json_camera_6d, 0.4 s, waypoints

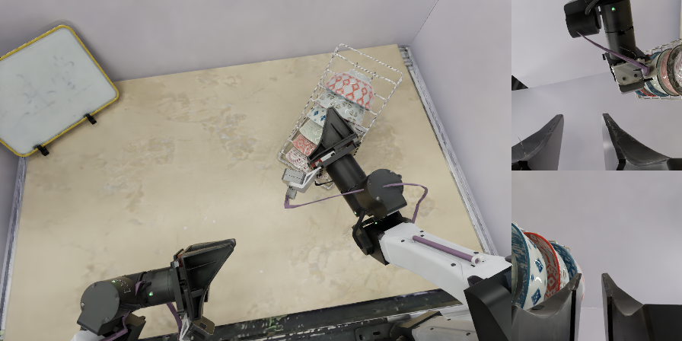R 146 -108 599, -48 -83 27, -19 -21 -96, 16. L -46 134 501, 98 -20 -2, 2 2 100, 32. Camera 738, -1 -37 -93
{"right": {"position": [0.146, -0.108, 0.599], "rotation": [-0.855, 0.516, 0.060, -0.192, -0.206, -0.960], "gripper": 0.016}, "left": {"position": [-0.046, 0.134, 0.501], "rotation": [0.198, 0.980, -0.023, 0.025, 0.018, 1.000], "gripper": 0.032}}

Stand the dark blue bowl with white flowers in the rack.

{"right": {"position": [0.164, -0.065, 0.551], "rotation": [-0.870, 0.487, 0.070, -0.192, -0.205, -0.960], "gripper": 0.015}, "left": {"position": [-0.046, 0.135, 0.501], "rotation": [0.198, 0.980, -0.017, 0.024, 0.013, 1.000], "gripper": 0.032}}
